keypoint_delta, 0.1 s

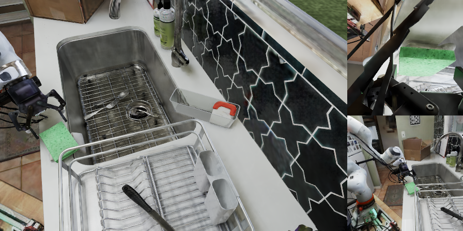R -366 623 470, 50 71 -50, 74 -5 67, 88. Camera 920, 0 76 65, 100 0 0

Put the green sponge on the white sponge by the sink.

R483480518507480483514480489
